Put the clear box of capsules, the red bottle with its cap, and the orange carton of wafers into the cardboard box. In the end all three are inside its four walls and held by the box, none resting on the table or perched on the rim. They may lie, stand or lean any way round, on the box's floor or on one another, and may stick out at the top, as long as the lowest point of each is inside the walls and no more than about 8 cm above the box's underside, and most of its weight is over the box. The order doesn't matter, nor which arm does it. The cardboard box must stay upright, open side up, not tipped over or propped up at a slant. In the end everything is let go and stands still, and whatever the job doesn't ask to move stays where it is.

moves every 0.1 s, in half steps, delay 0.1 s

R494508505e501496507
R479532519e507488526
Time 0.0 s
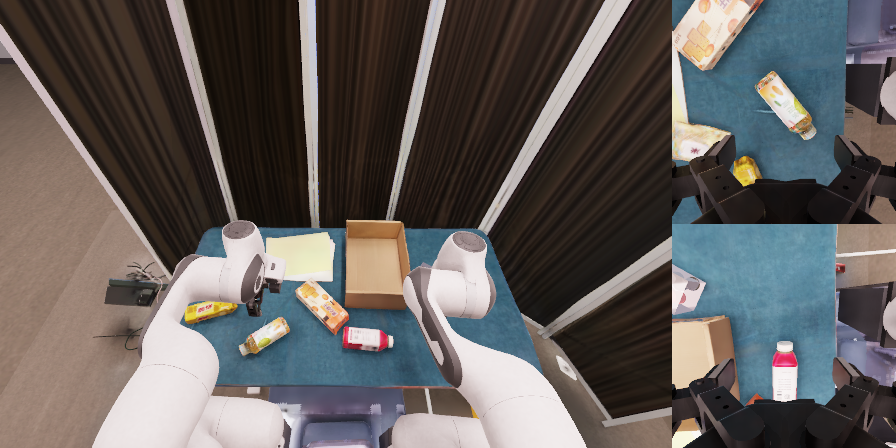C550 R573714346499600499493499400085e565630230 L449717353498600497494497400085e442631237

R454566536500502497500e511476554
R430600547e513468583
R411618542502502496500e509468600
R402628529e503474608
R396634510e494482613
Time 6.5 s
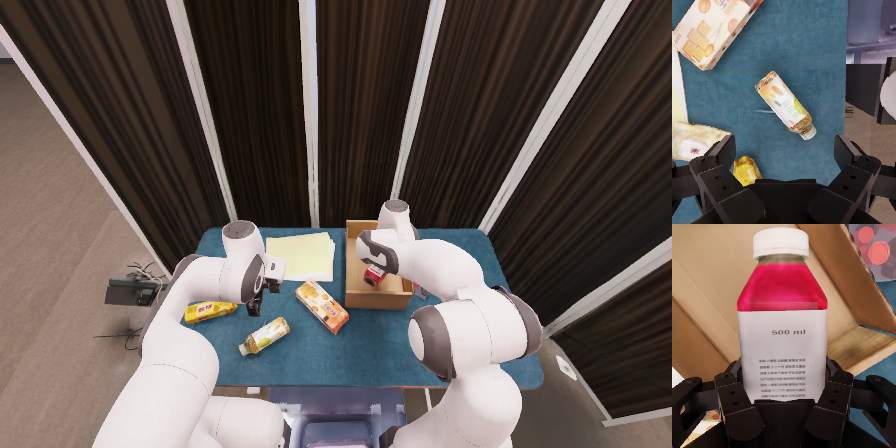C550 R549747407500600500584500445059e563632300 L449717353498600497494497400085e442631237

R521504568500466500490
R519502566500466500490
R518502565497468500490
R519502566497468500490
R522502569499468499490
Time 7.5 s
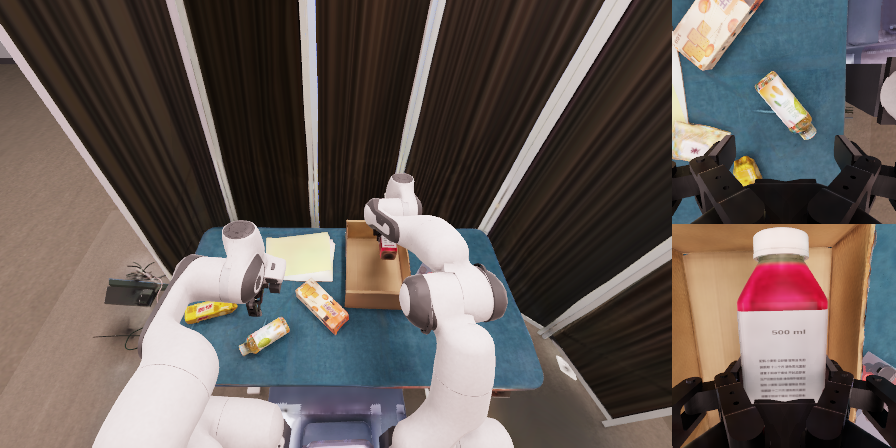C550 R559754438500600500600500499059e566651324 L449717353498600497494497400085e442631237

R499574501
R499570501
R503568500
R503570500
R501570501
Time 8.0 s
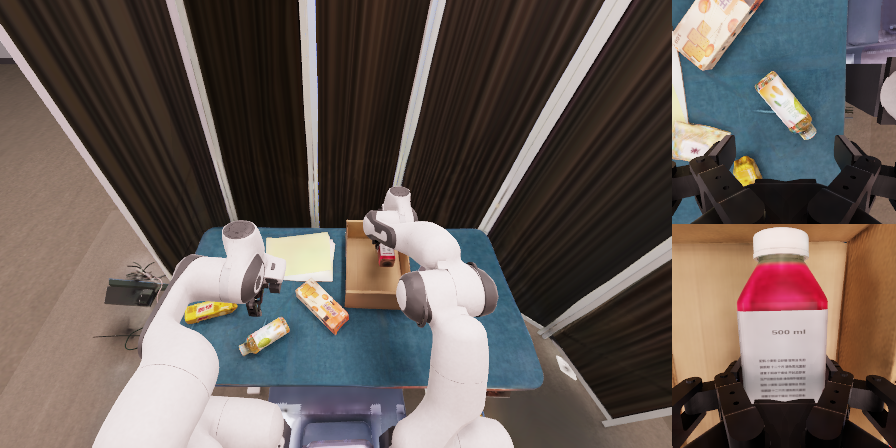C550 R559770438500600500600500500059e566658330 L449717353498600497494497400085e442631237

R501566501
R501550501
R501538501
R500518503500500500514
R501508501500500500513
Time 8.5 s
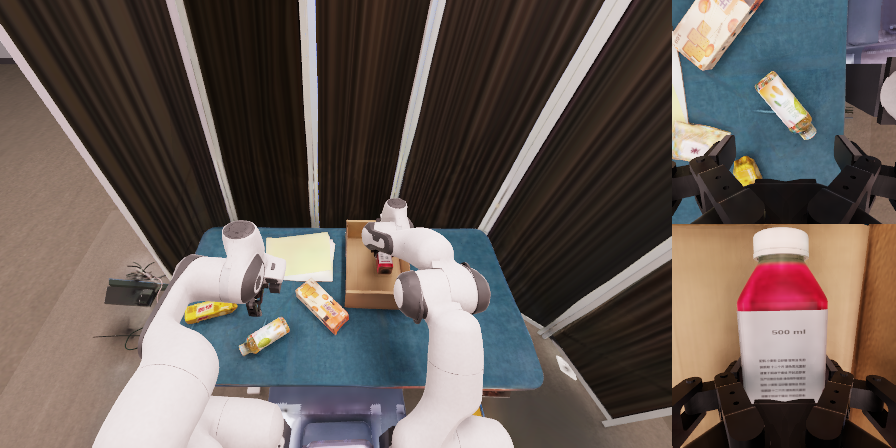C550 R559782438500600500600500500059e566662333 L449717353498600497494497400085e442631237

R501486501500500500513
R501472499499500499508
R500444494
R500424494
R509410489497504500513
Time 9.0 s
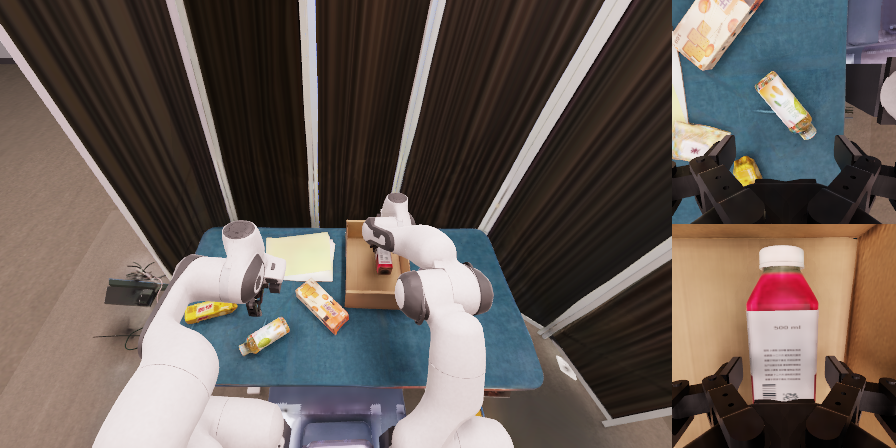C550 R559769439500600501600500500072e566658330 L449717353498600497494497400085e442631237

R516412485497508500513
R543430473499518501510
R562444458499526501500
R546478467500516500500
R512502486
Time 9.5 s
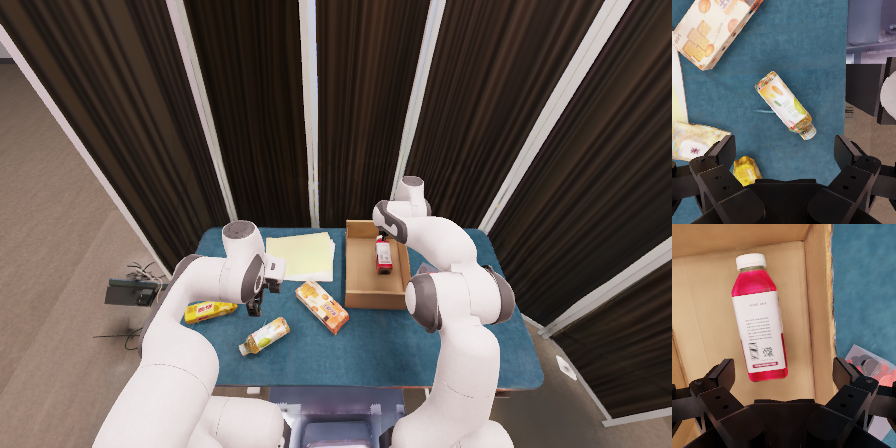C550 R569749433500600500599500486085e569648322 L449717353498600497494497400085e442631237

R486520502
R497516500
R508506500
R504506499
R497508497
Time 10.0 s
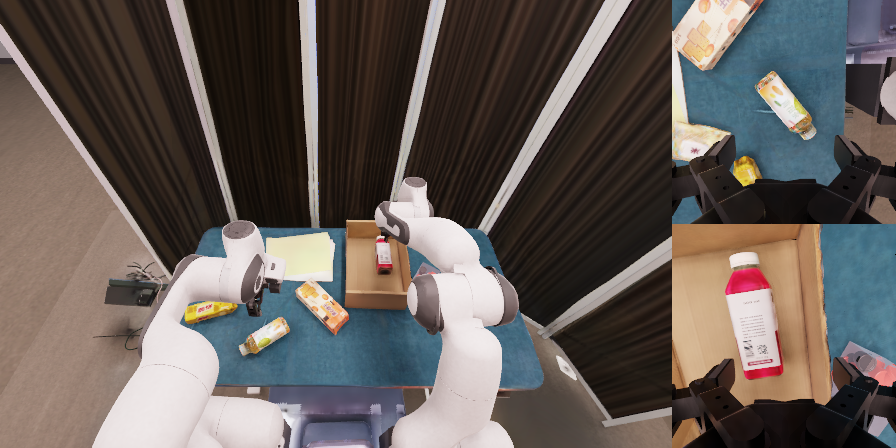C550 R568751433500600500599500486085e569647320 L449717353498600497494497400085e442631237

R499506499
hold
R531474483500512500500
R558450466500524500500
R567438458499524501500
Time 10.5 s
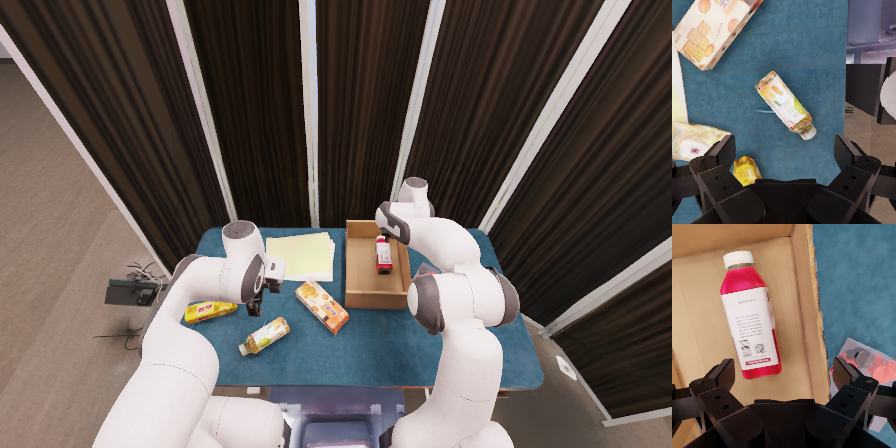C550 R576745430501600500597500475085e570645318 L449717353498600497494497400085e442631237

R547452466499518501500
R514486485499508501500
R500502494
hold
hold
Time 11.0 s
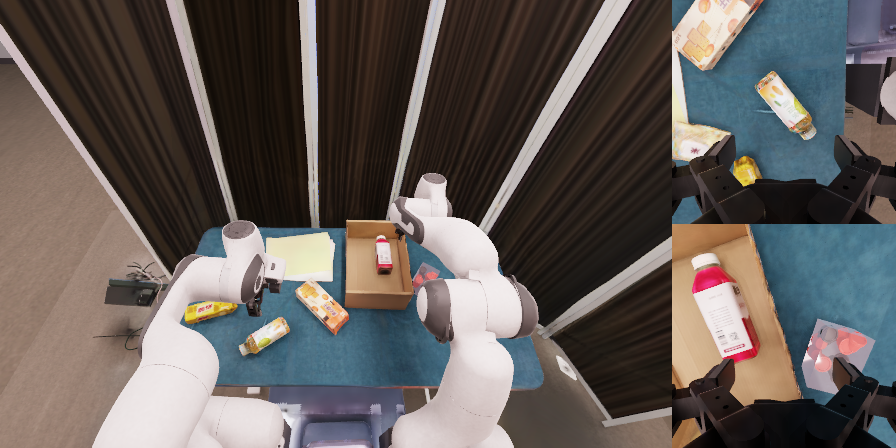C550 R580741426500600500595500470085e572640313 L449717353498600497494497400085e442631237

R528526489500510500500e507500499
R590578457500534500500e524500497
R643624420500550500500e540500494
R623608422503540500500e537500493
R544542466503516500500e513498494
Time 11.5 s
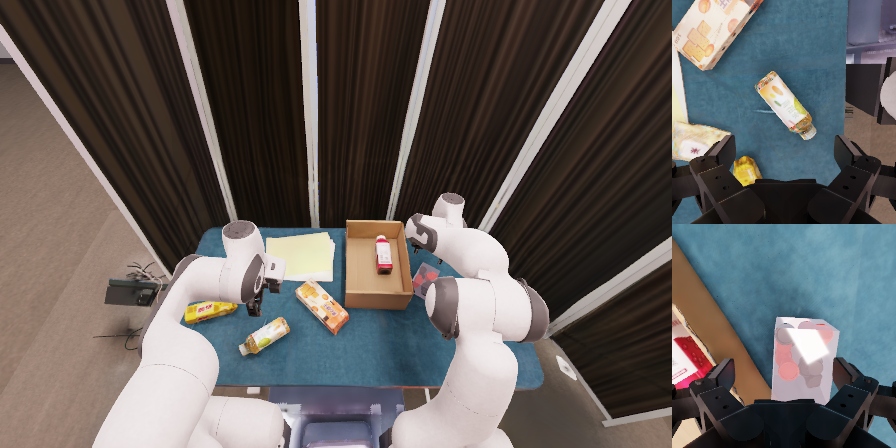C550 R604761413500600499583499445085e576640313 L449717353498600497494497400085e442631237

R484492503
R483486508
R506502497
R507504496
R497500500
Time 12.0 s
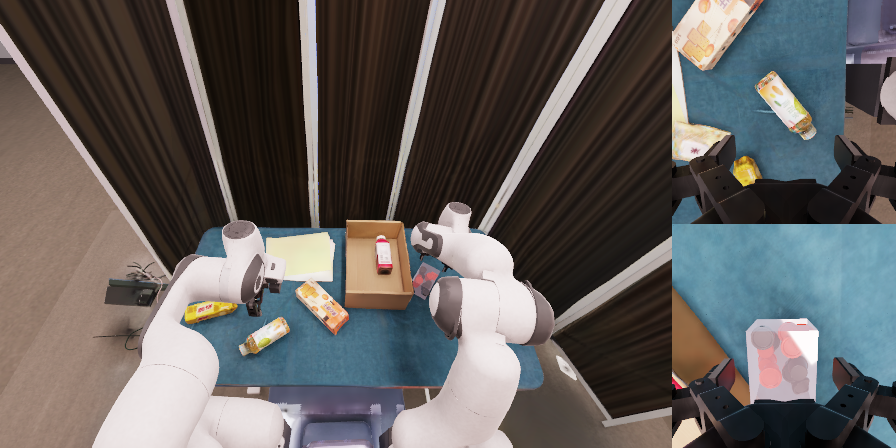C550 R602760413500600500583500444085e578640312 L449717353498600497494497400085e442631237

R496500501
hold
hold
hold
hold
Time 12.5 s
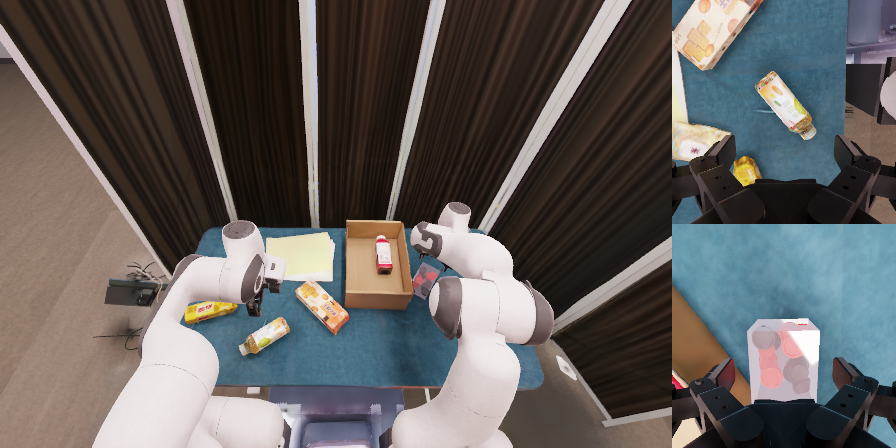C550 R602760413500600500583500444085e578641313 L449717353498600497494497400085e442631237

hold
R500520500
R500542500
R501566501
R500572503
R500540503
R500528503
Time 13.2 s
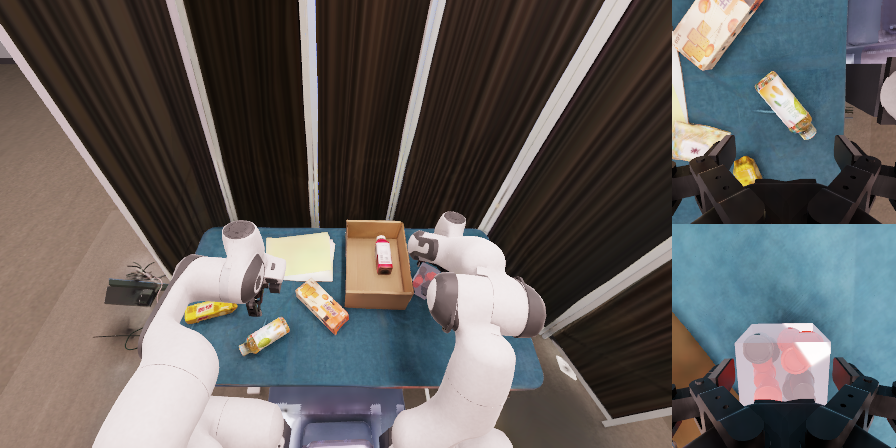C550 R602774413500600499583500444085e579645318 L449717353498600497494497400085e442631237

R501526501
R500528500500500500460
R500518503500500500460
R500496503500500500460
R500494503500500500460
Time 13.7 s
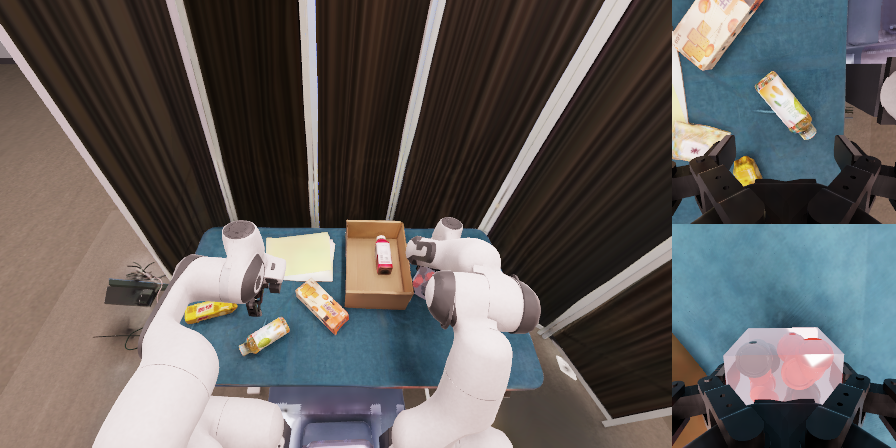C550 R602778413500600500583500444076e579647319 L449717353498600497494497400085e442631237

R500480500500500500460
R500460500500500500460
R500418497
R500394497
R502382496
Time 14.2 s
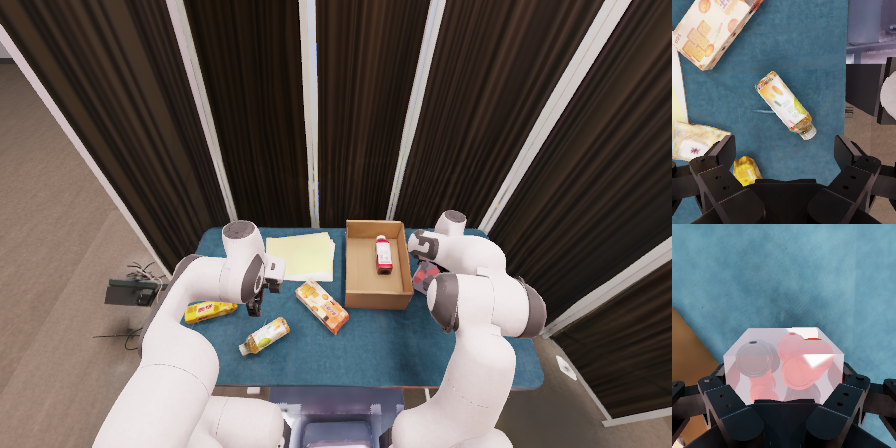C550 R602764414500600500583500444076e578642314 L449717353498600497494497400085e442631237

R500386497
R501404499
R501418499
R501460499
R501490499
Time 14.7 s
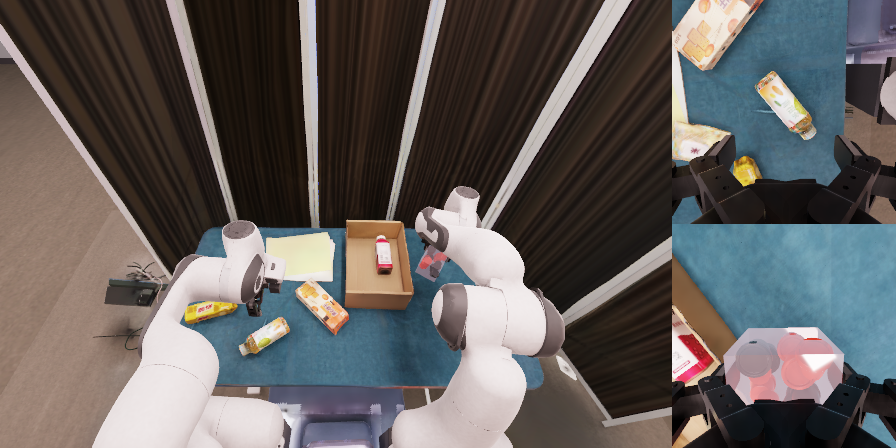C550 R602740413500600500583500444076e577635305 L449717353498600497494497400085e442631237

R501506499
hold
R501496501
hold
hold
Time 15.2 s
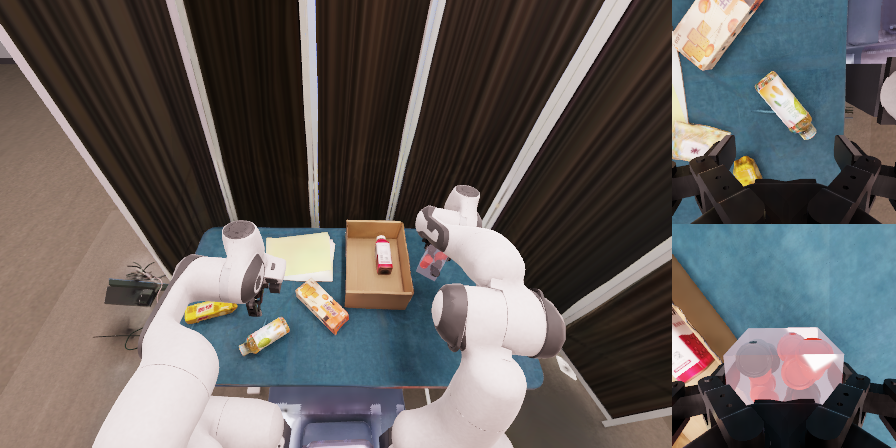C550 R602741413500600500583500444076e576635305 L449717353498600497494497400085e442631237

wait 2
R480500499500494500490
R462500497500486500490
R439500493500480500490
R435498491501476501490
R434498492501476501490
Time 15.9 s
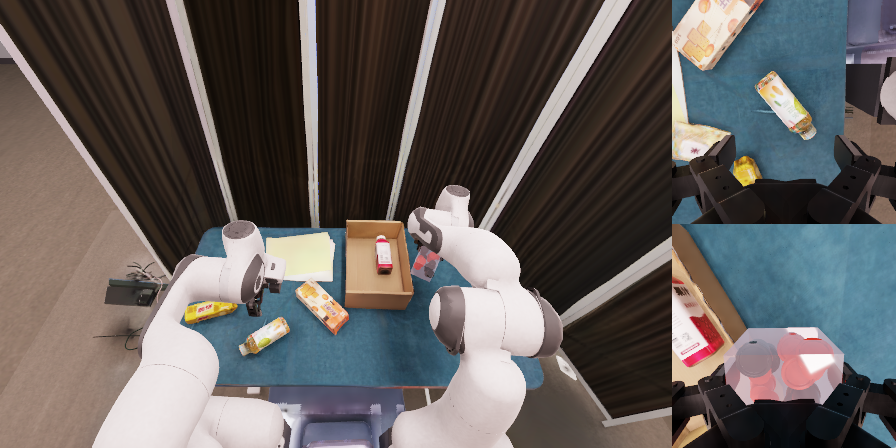C550 R592741413500600499590499456076e574634304 L449717353498600497494497400085e442631237

R434500492501476501490
R434500492500474500490
R434500492501474499490
R434500492501476499490
R433500491501476501490
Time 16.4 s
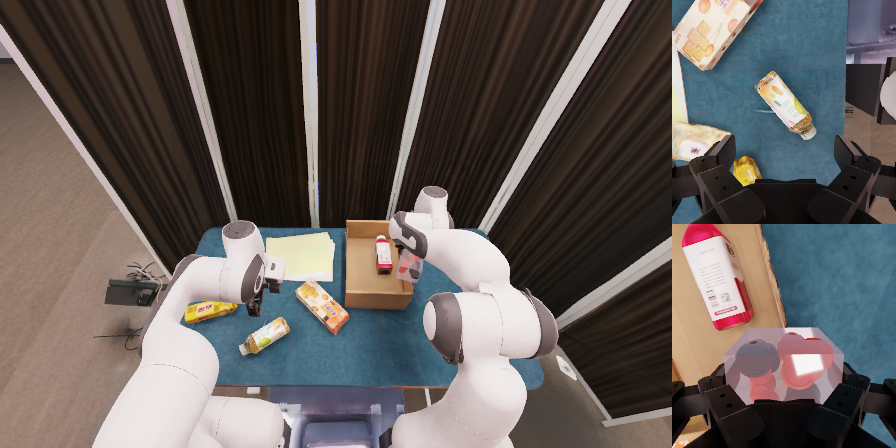C550 R574741411501600500597499478076e570633301 L449717353498600497494497400085e442631237

R435500491501476501490
R437498492501476501490
R442516493500478500490 L508512506500504500460
R448532493500482500490 L518524511500510500460
R475556499500490500490 L530542519500516500460
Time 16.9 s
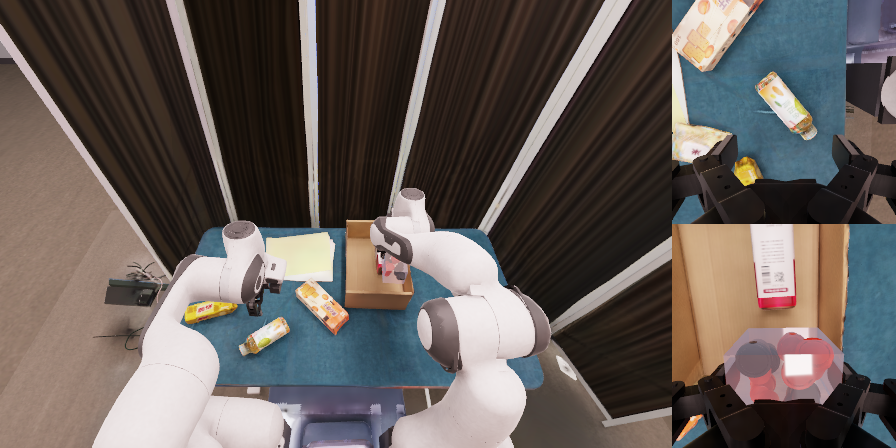C550 R558744409500600499600500498076e567633302 L450719353498600497490497401072e441630239

R494566500 L534550523501518499460
R506570503 L536552525501520499460
R501568501 L536552522501520499460
R499566501 L537550523501520499460
R500568500 L537550523501520499465
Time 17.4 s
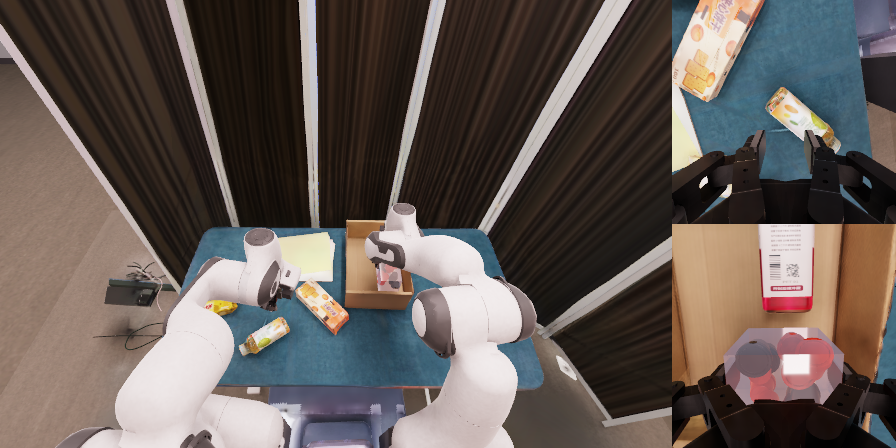C550 R557762409500600499600500499076e567637309 L459732359498600499472498404026e441626250

R500566500 L536550525500518500475
R500564500 L537552523500518500484
R499548501 L538550525501520499493
R500536503 L536550525500520497500
R501516501503500500514 L536550525500520497500
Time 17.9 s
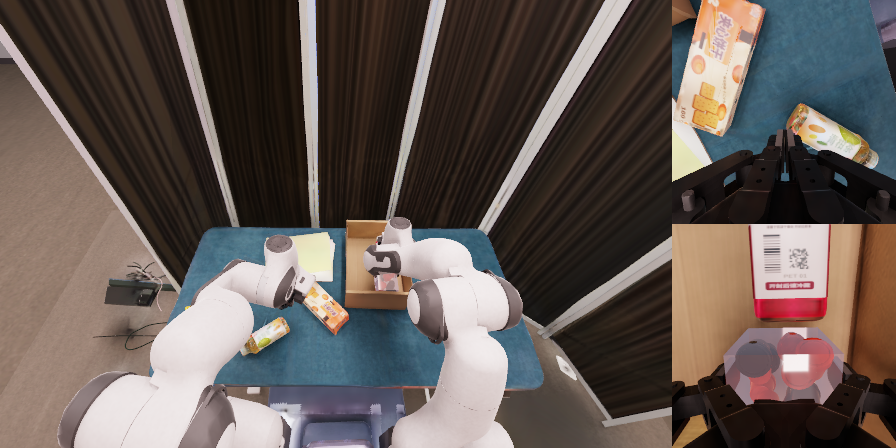C550 R557776409500600499600500499076e567642315 L468745364499600499455499411001e443623266

R501504501503500500509 L537550526500520500500
R500478500500500500509 L538550525501520499499
R499458499 L537550523501520499499
R499436499 L530544521501516499499
R497428497 L526538517500514500499
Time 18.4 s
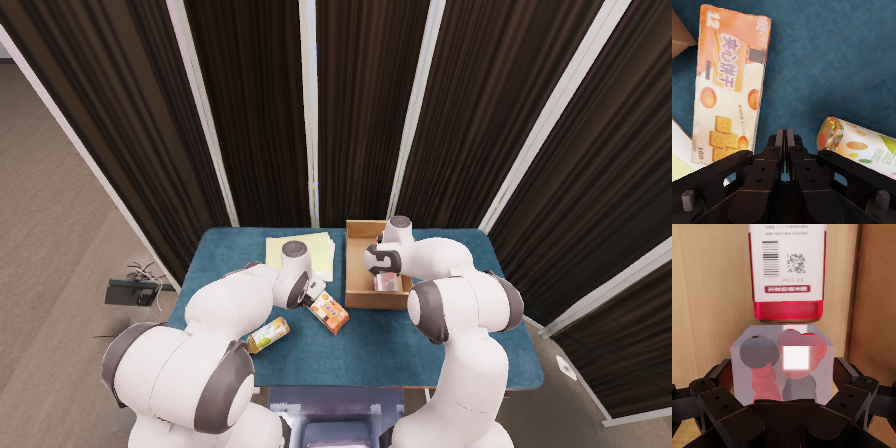C550 R557769410501600500600499499085e567641313 L477758370499600500440500420001e447623281

R499428496 L525532515500514500499
R500458497 L514518512500506500499
R519466494 L514520512500506500499
R537466491 L516522512500510500499
R549444488 L523532514500512500499
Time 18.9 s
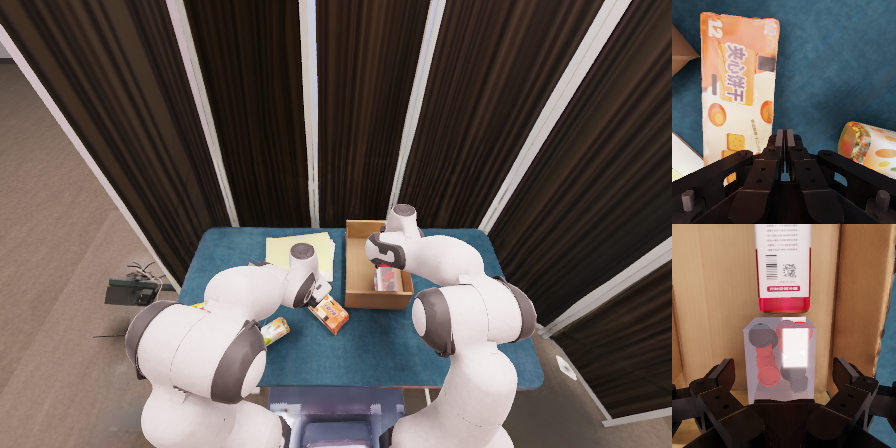C550 R562755409501600500600499499085e568635306 L482765373499600500432500427001e450625290

R529458490 L517522509500508500499
R528472489 L510512508500506500499
R540476488 L508510506501506499499
R562458485 L512518508500506500499
R540466488 L511516506
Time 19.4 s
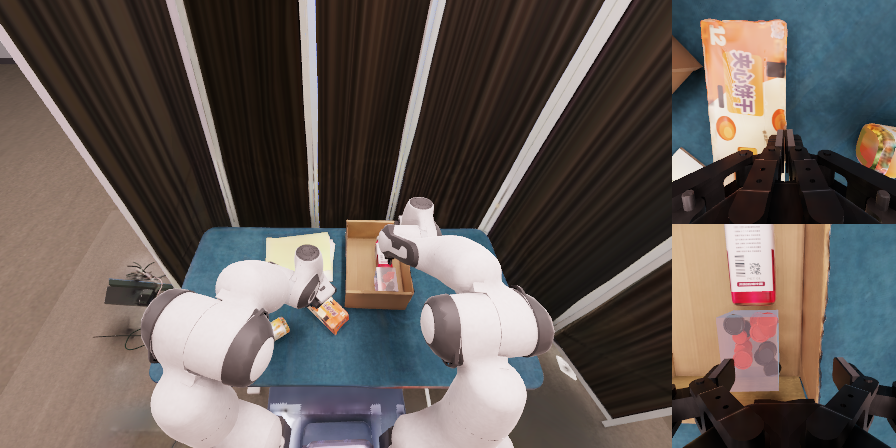C550 R573746407501600500600499499085e570632300 L485768374500600500428500430001e452627295

R532474490 L505506506
R534476490
R552466489
R542466489
R514486495
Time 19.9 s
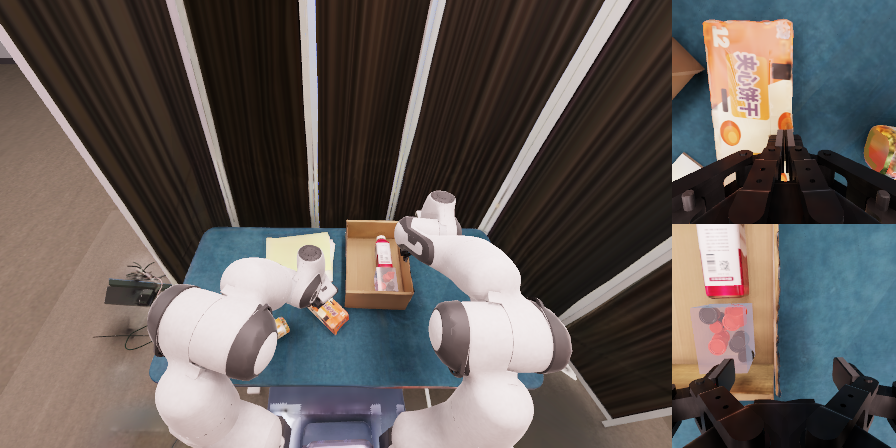C550 R583738404501600499600499499085e572630295 L485769375500600500428500431001e453627297

R510492496
R514488495
R522484494
R514486495
R510492496
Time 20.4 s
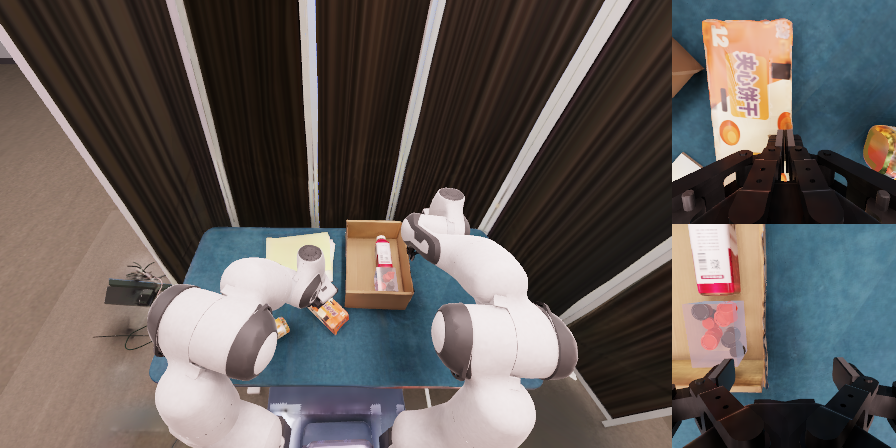C550 R587735403501600499600499499085e572629293 L485769375499600500428500431001e453627297

R509494498
R512492495
R512490495
R507492496
R501496499
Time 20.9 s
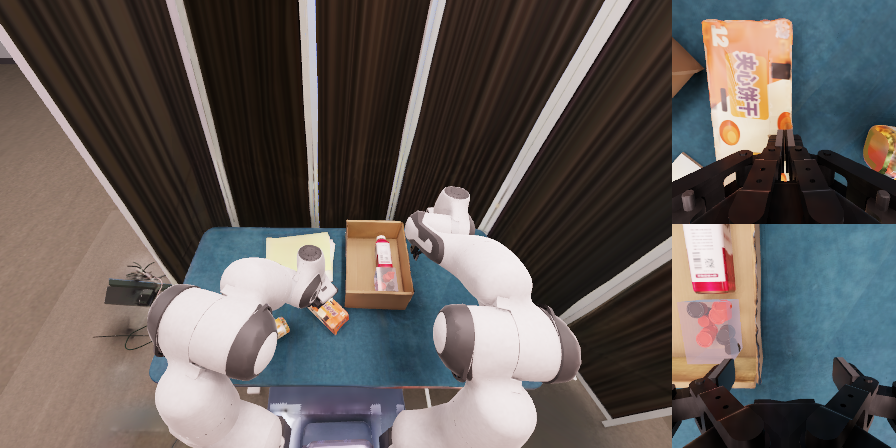C550 R590733403501600499600499499085e573629292 L485769375499600500428500431001e453627297

hold
hold
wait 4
L499510499
L497518497
L499528499
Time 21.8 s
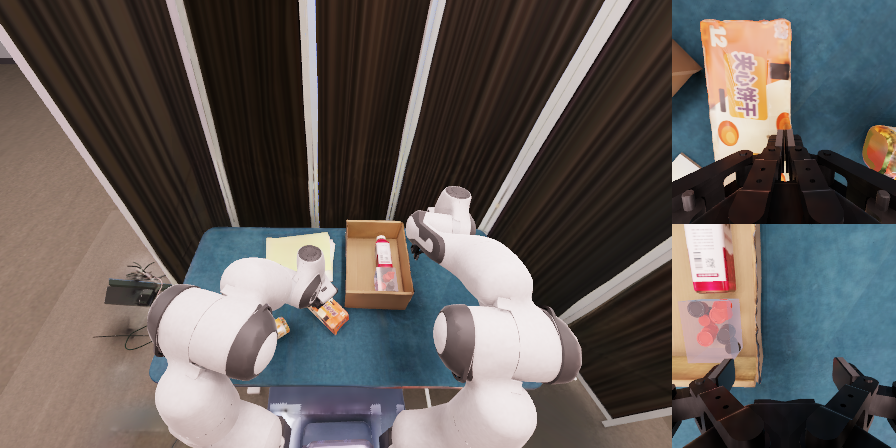C550 R590733403500600499600500499085e573629292 L485770375499600500428499431001e453628298

L499532501
L500530503
L500528503
L494518497
L488508492501500499499
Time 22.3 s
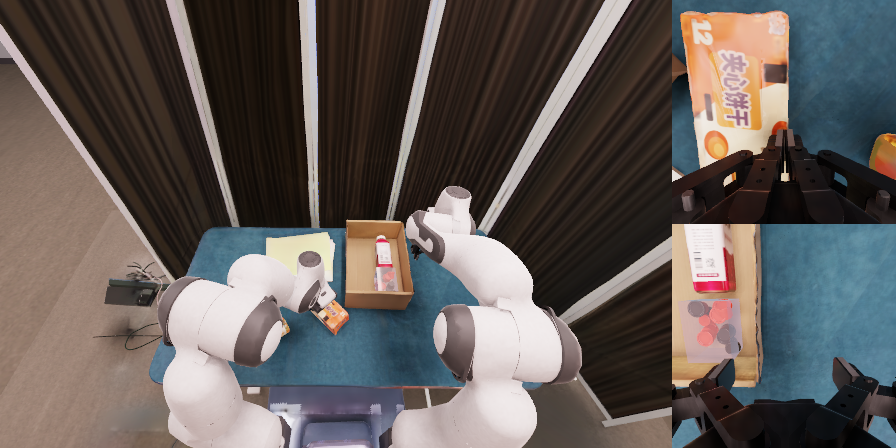C550 R590733403500600499600500499085e573629292 L485776374499600500428500431001e453629302

L480508483505500493499
L474508477509500489499
L472510474511500488499
L476512476509500489499
L483514481508500490499
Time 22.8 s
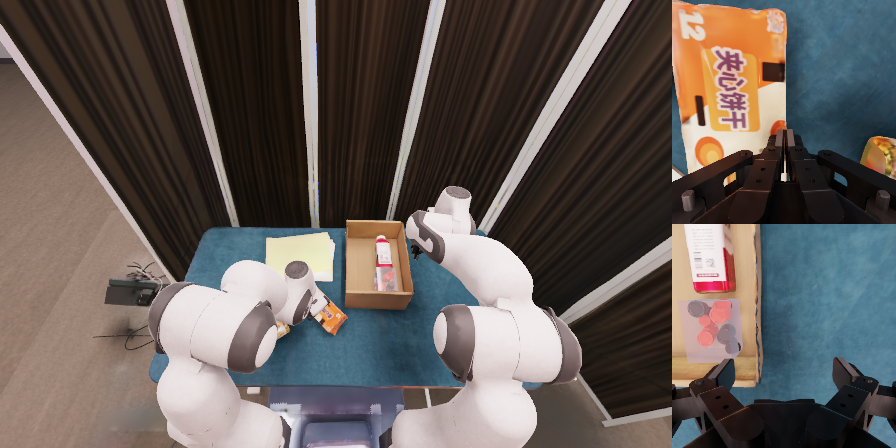C550 R590733403500600499600500499085e573628292 L479777370507599507429510431001e452628299

L485516484508500490499
L488518487508502490499
L491522490508502490499
L497524497507500493499
L503526500507500493499
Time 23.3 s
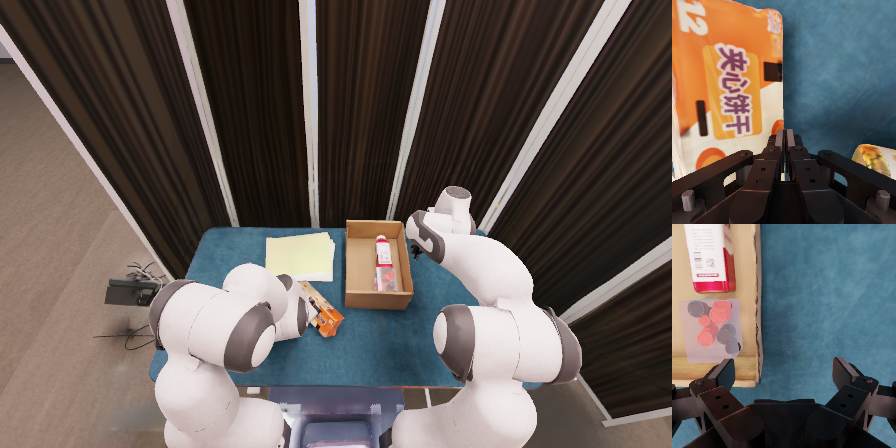C550 R590733403500600499600500499085e573628292 L476781366514598514430520432001e451628301

L493514493504500496499
L480500483
L481452482493500507499
L488414487485500516499
L511388503479500522540e515462352
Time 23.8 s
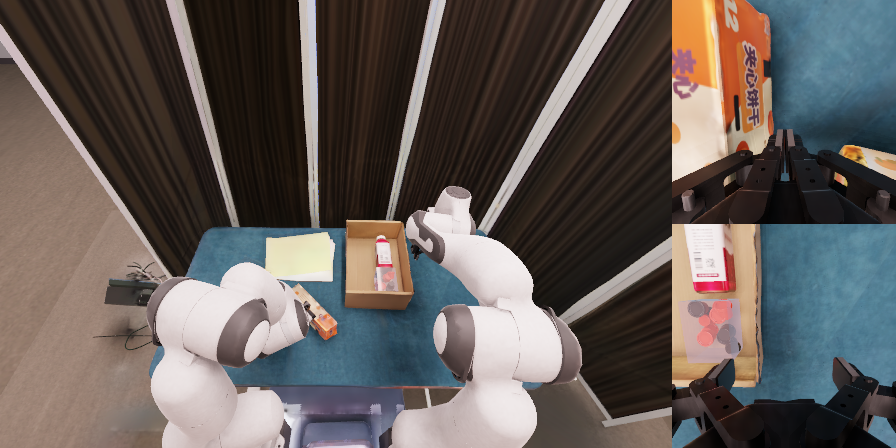C550 R590733403500600499600500499085e573628292 L474778364514598513429519432001e449628298

L512386513477498526540e503478384
L517412528482498522540e503492446
L531444537489500512540
L523492517493500501540
L504506504497500500540
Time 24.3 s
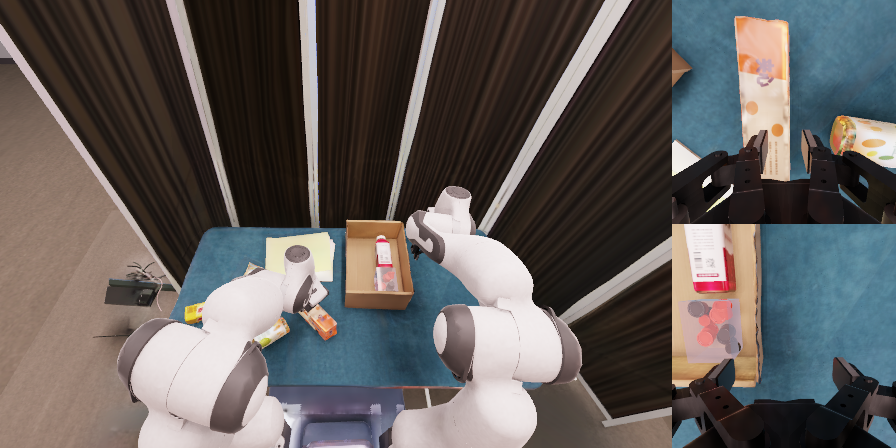C550 R590733403500600499600500499085e573628292 L479759369500600500428500431040e451624280

L499500501500500500536
L501500501500500500528
L503500500500500500519
L501500501500500500510
hold
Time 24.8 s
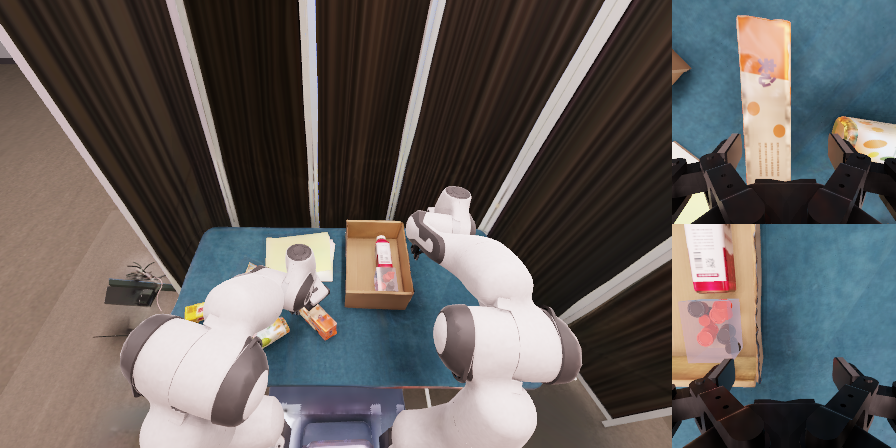C550 R590733403500600499600500499085e573628292 L479759369500600500428500431076e451624282

hold
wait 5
L507510505
L512522511
L518540517
L516550518501498499500
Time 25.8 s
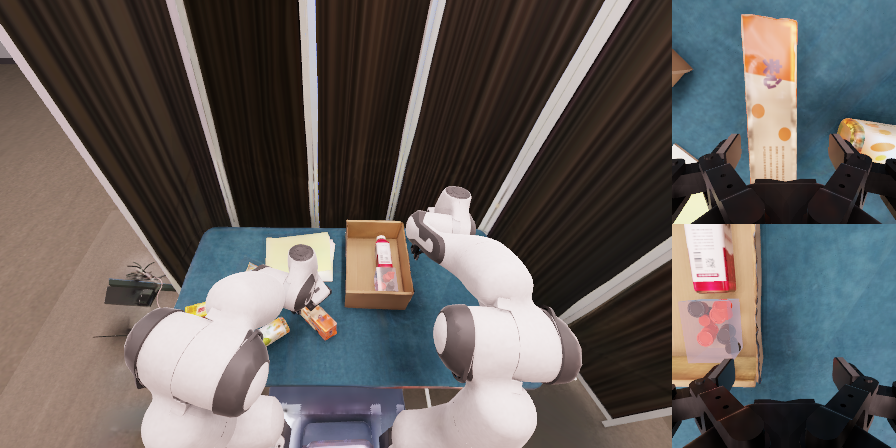C550 R590733403500600499600500499085e573628292 L481765371500600500428500430076e451625289

L508554512
L501554504
L500542500500500500494
L500532503500500500494
L500516503500500500460
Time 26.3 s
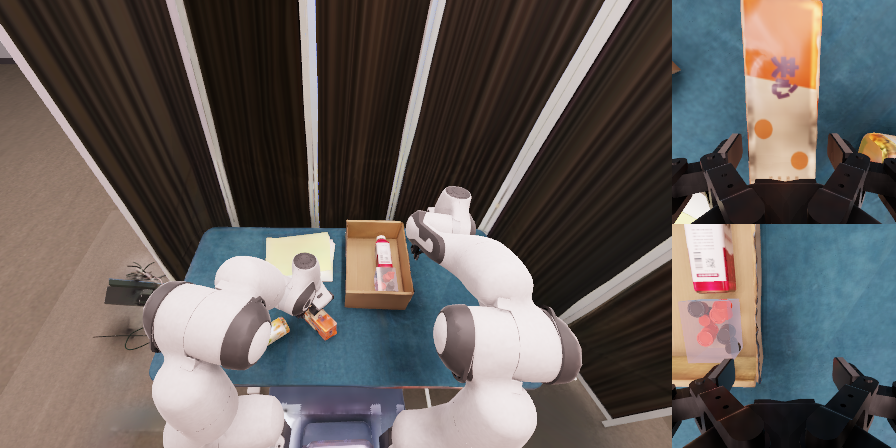C550 R590733403500600499600500499085e573628292 L482776372500600500429500430068e449628301

L500506503501500501460
L500500500500500500460
L500500500500500500460
L500482500500500500460
L500464500500500500460
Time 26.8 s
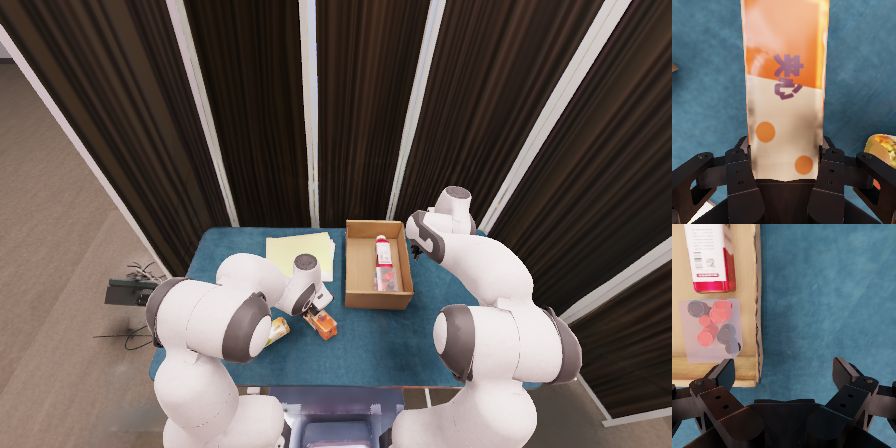C550 R590733403500600499600500499085e573628292 L482775372500600500429500430045e450628300

L515430514500510500460
L528410526500518500460
L543406539499524499460
L549414545499528499490
L550418547497530500490
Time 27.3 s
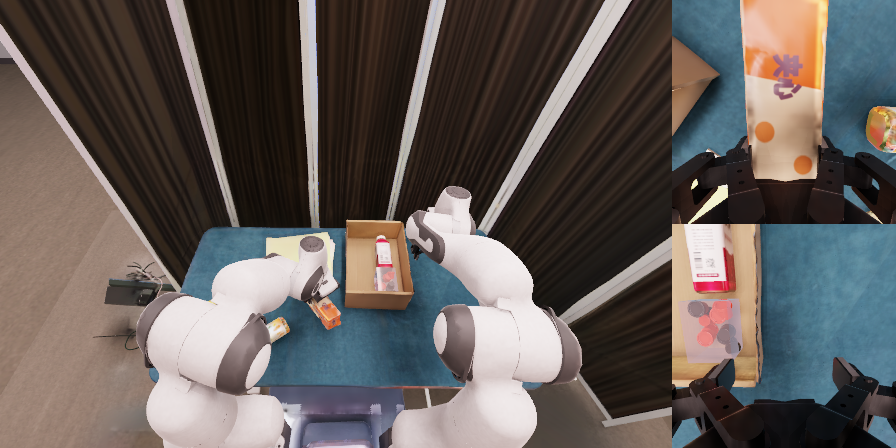C550 R590733403500600499600500499085e573628292 L490756380500600501418501443045e451626292

L550416547499530501490
L543426542500526500490
L536440534499522499490
L518474514497512500490
L507492505
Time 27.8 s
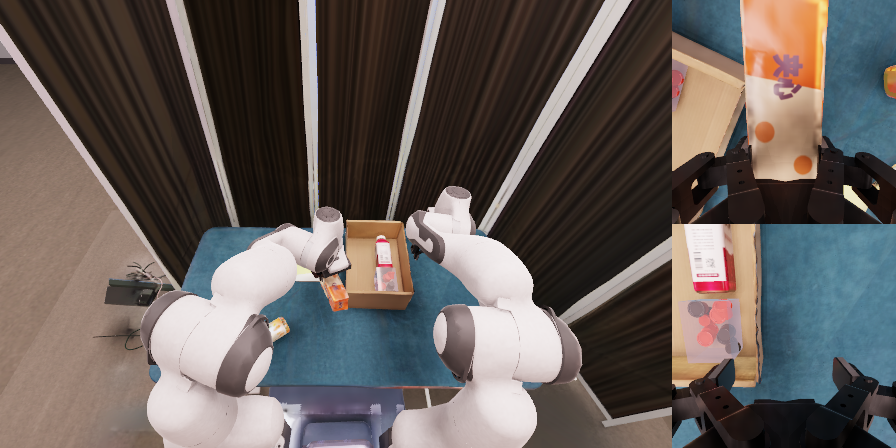C550 R590733403500600499600500499085e573628292 L500740390500600500408500462045e452626293

hold
hold
L501496501
L501496499
hold
hold
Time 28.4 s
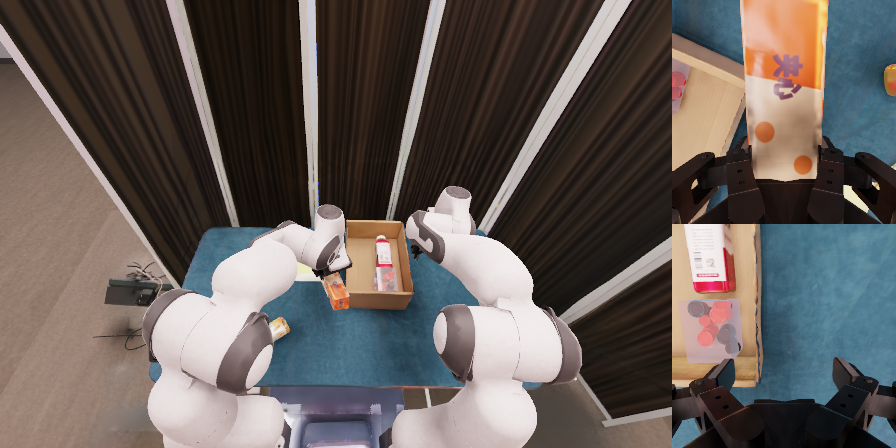C550 R590733403500600499600500499085e573628292 L500740389500600500408500462045e452626294

hold
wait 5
L512500513500504500490
L526500525500508500490
L543502542500512500490
L548506548500514500490
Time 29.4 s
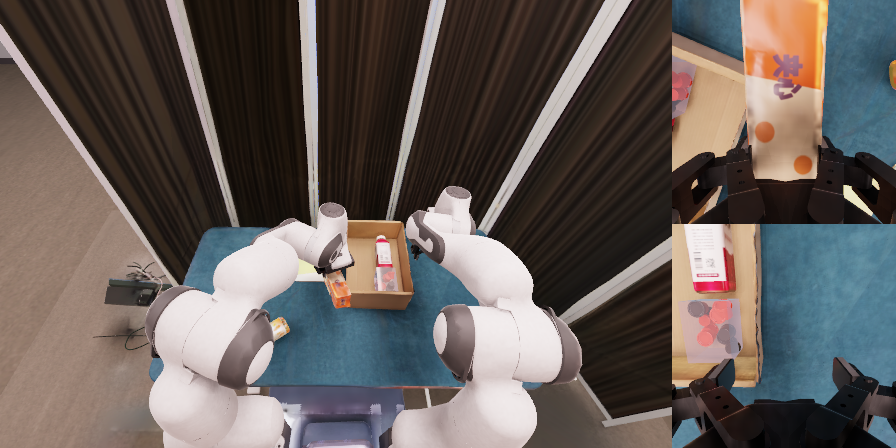C550 R590733403500600499600500499085e573628292 L504740393500600500406500467045e452628298

L548504551500514500490
L547502549499514501490
L548502551499514501490
L550504549500514500490
L550506549500514500490
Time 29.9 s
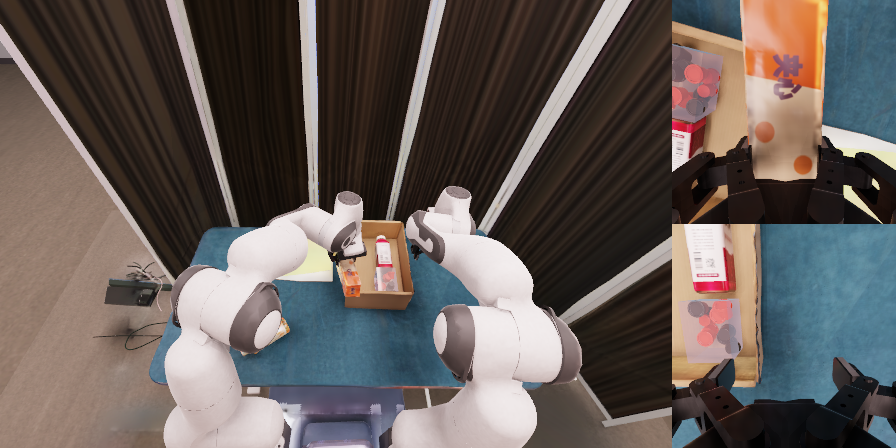C550 R590733403500600499600500499085e573628292 L517741405501600500402501479045e454635313

L547504549500514503490
L548502551500514503490
L548504551501514501490
L547504549500514500490
L547506549499514501490
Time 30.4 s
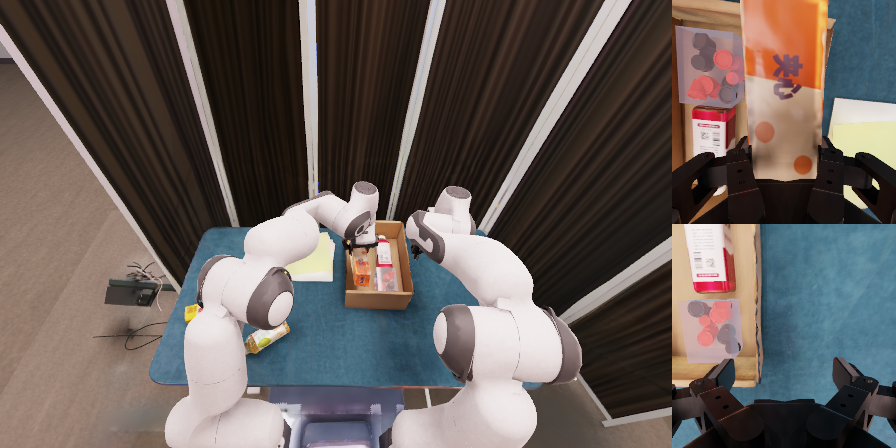C550 R590733403500600499600500499085e573628292 L529741417501600500400501493045e459645325

L544516546500514503490
L540530545500512503490
L523552525501506501490
L506566513
L497572503
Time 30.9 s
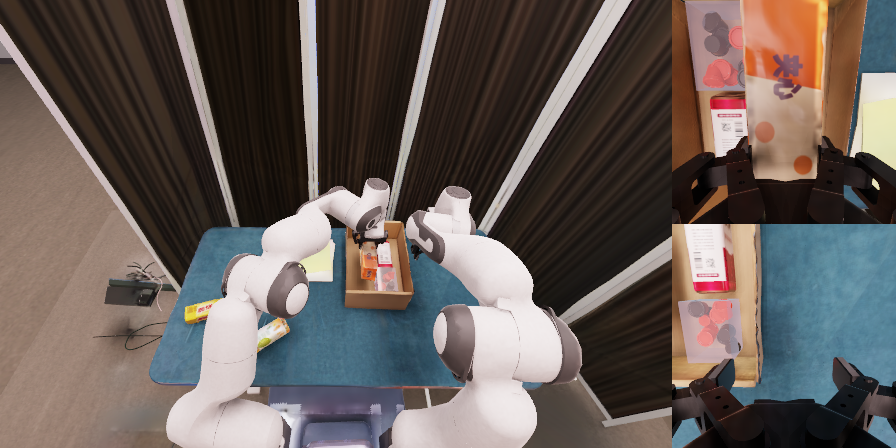C550 R590733403500600499600500499085e573628292 L537750425500600500400500501045e464656335

L500570503
L503568503
L503570503
L501568501
L500566503
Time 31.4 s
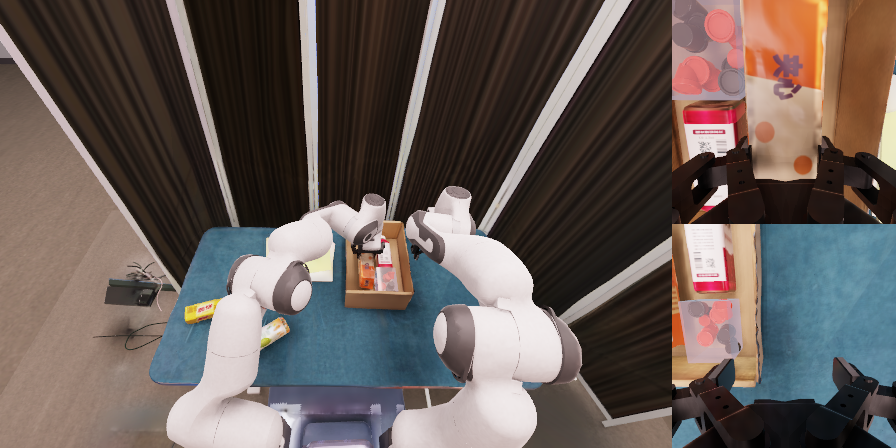C550 R590733403500600499600500499085e573628292 L537767425500600500400500501045e465662338

L500552503
L500538503
L501518501501500501519
L501508501501500501519
L503486503501500501519
